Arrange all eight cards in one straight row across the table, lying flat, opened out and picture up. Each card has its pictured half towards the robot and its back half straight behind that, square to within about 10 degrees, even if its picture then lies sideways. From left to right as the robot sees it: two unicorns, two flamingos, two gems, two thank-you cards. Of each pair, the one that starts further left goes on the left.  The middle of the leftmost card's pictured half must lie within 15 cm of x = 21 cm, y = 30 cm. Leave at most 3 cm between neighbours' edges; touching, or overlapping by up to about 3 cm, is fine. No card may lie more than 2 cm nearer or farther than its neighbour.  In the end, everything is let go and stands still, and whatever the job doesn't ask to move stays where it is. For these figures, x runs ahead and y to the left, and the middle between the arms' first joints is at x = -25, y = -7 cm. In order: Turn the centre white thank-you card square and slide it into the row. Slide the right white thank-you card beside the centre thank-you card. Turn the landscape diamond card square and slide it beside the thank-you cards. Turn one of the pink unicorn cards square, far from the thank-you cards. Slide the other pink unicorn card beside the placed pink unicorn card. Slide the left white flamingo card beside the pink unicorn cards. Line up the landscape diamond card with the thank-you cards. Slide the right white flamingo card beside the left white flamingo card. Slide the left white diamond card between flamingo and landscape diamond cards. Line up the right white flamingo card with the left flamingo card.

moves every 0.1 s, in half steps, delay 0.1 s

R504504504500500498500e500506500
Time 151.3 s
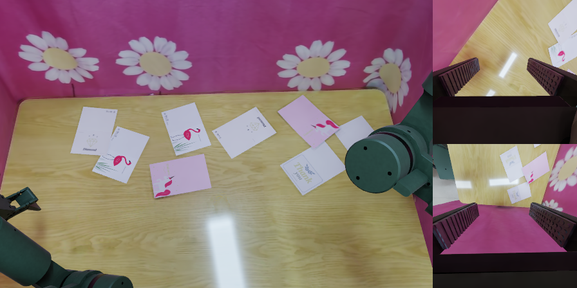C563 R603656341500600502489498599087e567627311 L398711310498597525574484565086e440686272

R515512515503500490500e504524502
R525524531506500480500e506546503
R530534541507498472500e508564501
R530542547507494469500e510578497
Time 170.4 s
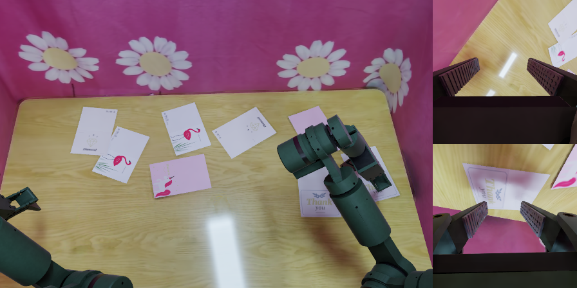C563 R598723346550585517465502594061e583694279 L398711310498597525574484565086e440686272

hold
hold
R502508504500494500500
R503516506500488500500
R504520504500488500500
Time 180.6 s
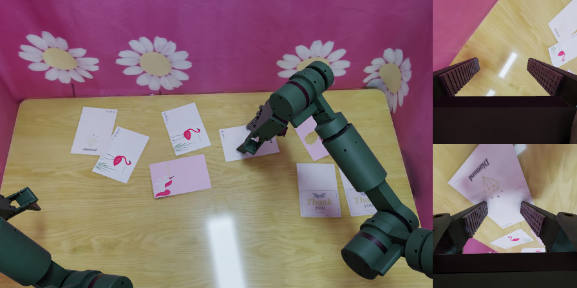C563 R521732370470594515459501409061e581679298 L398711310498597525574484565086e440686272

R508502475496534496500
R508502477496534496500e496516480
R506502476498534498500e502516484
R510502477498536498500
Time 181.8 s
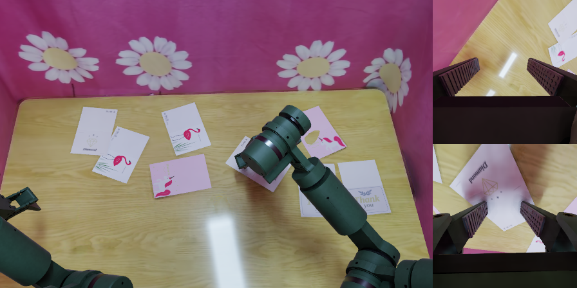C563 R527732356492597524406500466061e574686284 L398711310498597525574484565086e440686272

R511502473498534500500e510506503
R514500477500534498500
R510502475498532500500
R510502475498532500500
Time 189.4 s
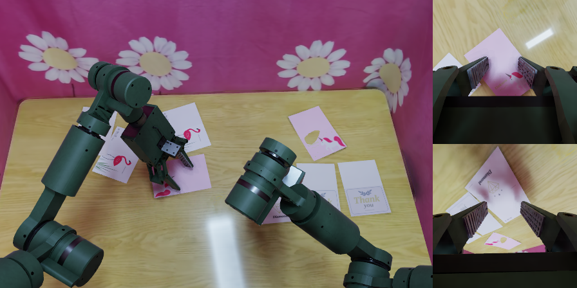C563 R538723334515597521416501554061e570686282 L482731344535592483456500410058e427672292

hold
hold
hold
hold
hold
L500502500
L500504500
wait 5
L498500500
L496500496
L495502491500496500500
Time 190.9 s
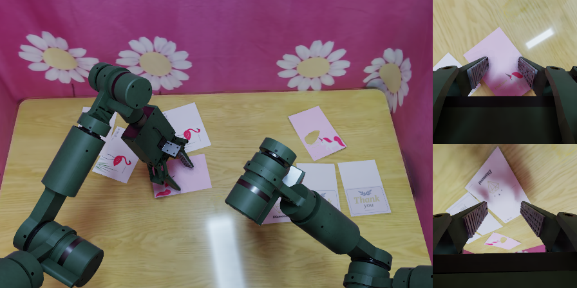C563 R538723334515597521416501554061e570686282 L482732344535592483456500410058e427673291

L491502485500490500500
L486502479498486500500
L484502478498486500500
L484502478500488500500
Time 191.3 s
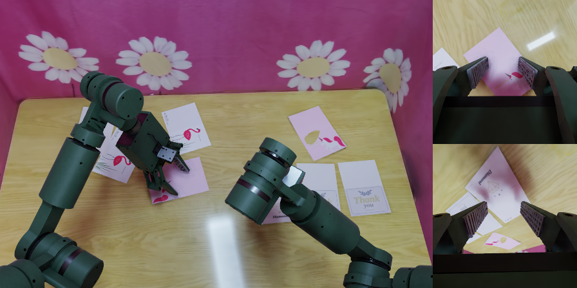C563 R538723334515597521416501554061e570686282 L480732341537592485463500407058e426678287

L484502478500490498500
L482502480498490498500
L482502480498490500500
L482502480500490500500
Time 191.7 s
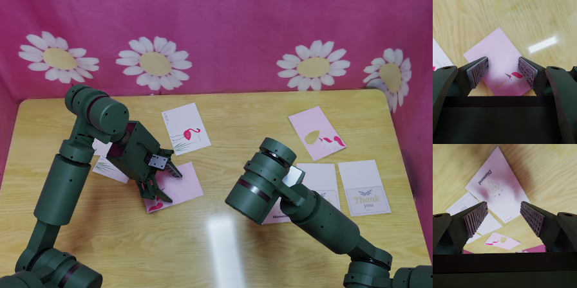C563 R538723334515597521416501554061e570686282 L476732336539591488471500404058e425684282

L480502482500492500500
L480502482500494500500
L479502484
L479502484498496500500
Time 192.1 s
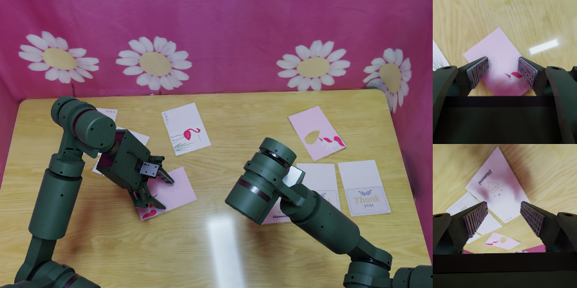C563 R538723334515597521416501554061e570686282 L472732332539591490476500403058e424688277

L477502484
L477502484
L477502486
L477502486
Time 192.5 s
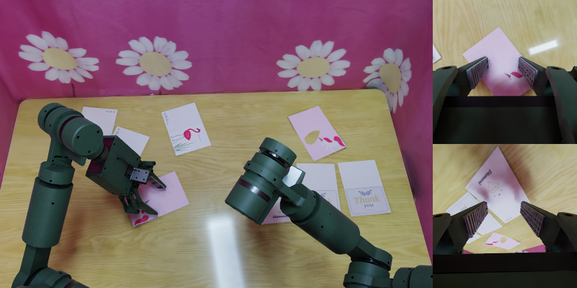C563 R538723334515597521416501554061e570686282 L467732329540591490477500403059e422691275

L475502486
L475502486
L475502486
L475502486500502500500
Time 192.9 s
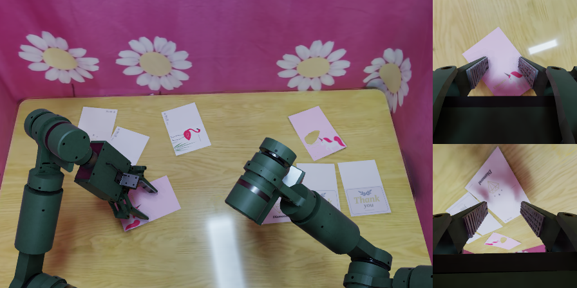C563 R538723334515597521416501554061e570686282 L462732326540591490477500403059e419692273

L475502488
L475500488500502502500
L475500488
L475502490500502500500
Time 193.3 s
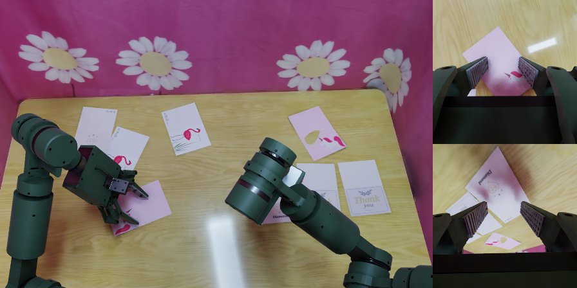C563 R538723334515597521416501554061e570686282 L456732323539592490476500403059e417694271

L475502490500504500500
L475500490
L475500490
L475502492
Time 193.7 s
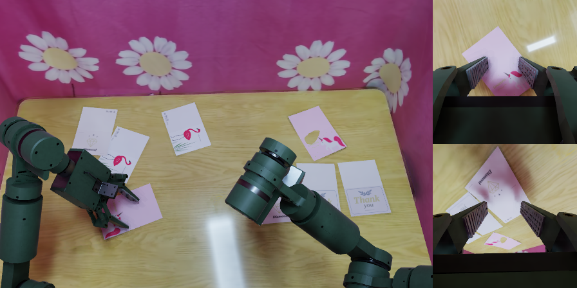C563 R538723334515597521416501554061e570686282 L451732321539592489474500404059e414695270

L475502492
L473500491500500502500
L472500493
L474502496500496502500
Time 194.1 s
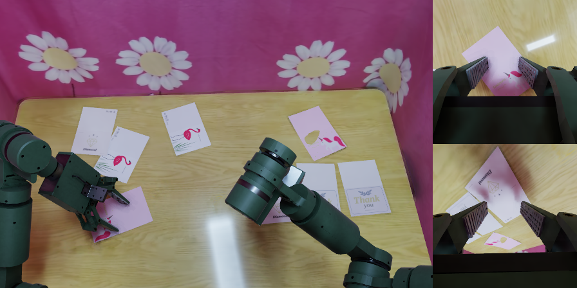C563 R538723334515597521416501554061e570686282 L445732319538592489473500404059e411695269

L474502496500494502500
L472500497500492502500
L472500499500490502500
L474502500500488502500
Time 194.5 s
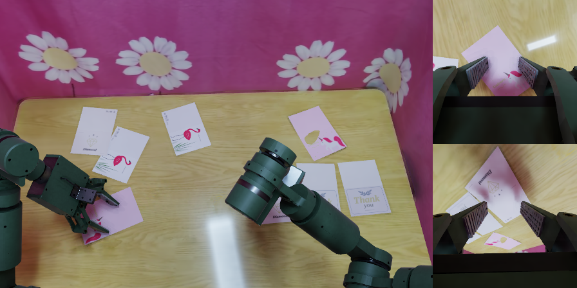C563 R538723334515597521416501554061e570686282 L439732319537592491478499402059e409696267

L474502502500486502500
L474500504500484502500
L473500506500480502500
L473500508500478502500
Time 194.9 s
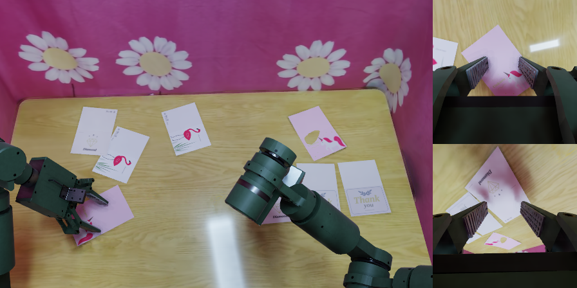C563 R538723334515597521416501554061e570686282 L434732319537593496490499401059e408697265

L475500510500476502500
L475502510500474502500
L475502510500472502500
L475500510500470502500
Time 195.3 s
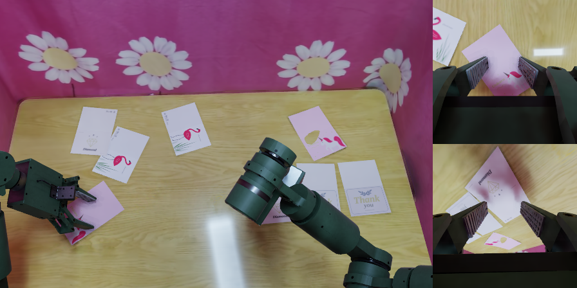C563 R538723334515597521416501554061e570686282 L428732322535593503509499400059e408698263

L475500510500470502500
L477500510500470502500
L477500508500468502500
L475502508500468504500
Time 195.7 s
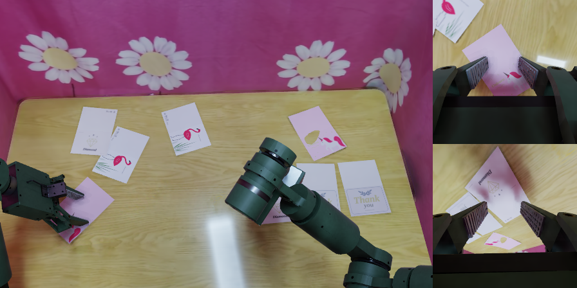C563 R538723334515597521416501554061e570686282 L422732324532594511533500405059e409699261

L473502506498468504500
L474500504498470502500
L474500502498470502500
L474502500498470502500
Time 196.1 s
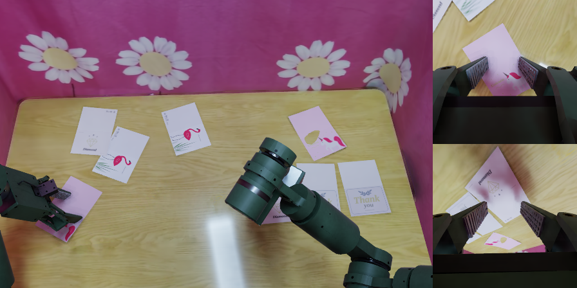C563 R538723334515597521416501554061e570686282 L416732325526595517555500416059e412700259

L474502498498470502500
L474500498498470504500
L474500496498470502500
L474500494498472502500
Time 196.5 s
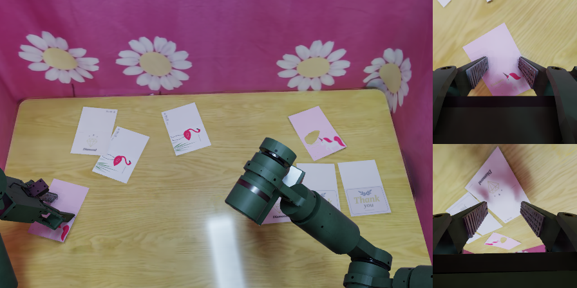C563 R538723334515597521416501554061e570686282 L410732324520596521573500432059e414700258

L477502492498474502500
L479502492498474502500
L486500495498482502500
L492500495498490500500
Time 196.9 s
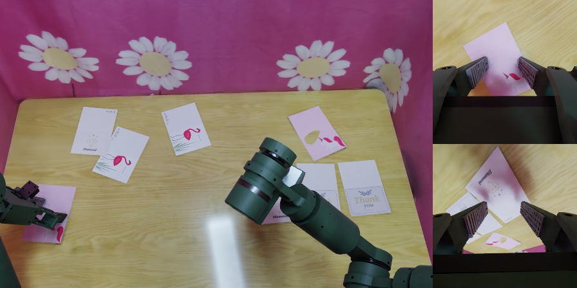C563 R538723334515597521416501554061e570686282 L405732323514596523585500447059e417701257

L492500497498490500500
L494496499
L500492500
L500482498
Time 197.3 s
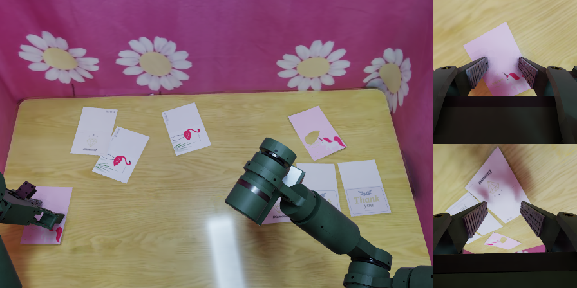C563 R538723334515597521416501554061e570686282 L404732322513597522588499452059e417700257

L498474498
L498482500
L498482498
L496474496
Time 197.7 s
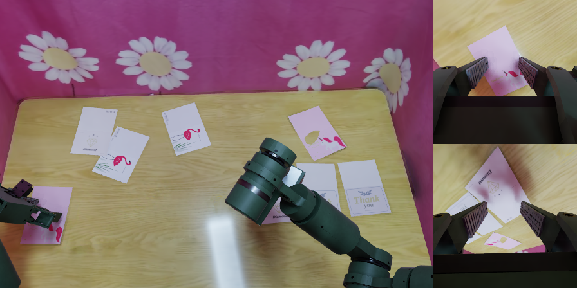C563 R538723334515597521416501554061e570686282 L404728321513597522588499452059e417699260

L496472498
L496480498
L498492500e511494509
Le512496503
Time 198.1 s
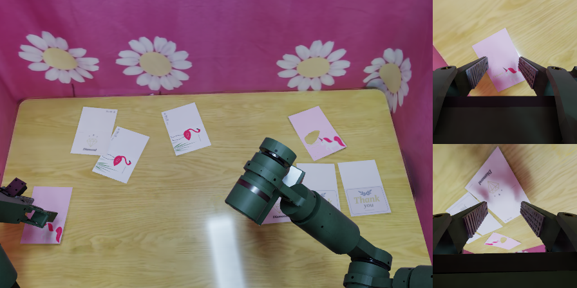C563 R538723334515597521416501554061e570686282 L403723321513597522588499452059e417698263

hold
hold
hold
L502510504
L501520508
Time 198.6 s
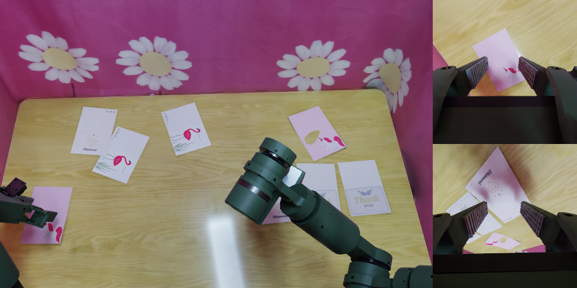C563 R538723334515597521416501554061e570686282 L403724321513597522588499452059e418697264

L501524506
L504524504
L504524504
L501524506
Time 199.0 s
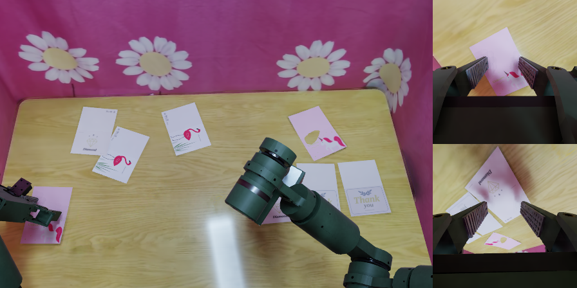C563 R538723334515597521416501554061e570686282 L403728322513597523588499452059e418699261

L500514504
L500506500
L500508498
L500508498
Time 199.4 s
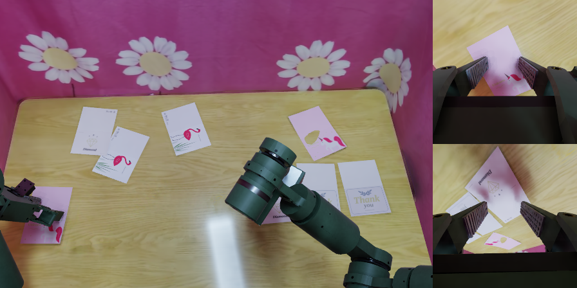C563 R538723334515597521416501554061e570686282 L403731323513597522588499452059e419700259

L500506500
L502502500500494500500
L502500498500488500500e524498498
L502500498500490500500e522498498
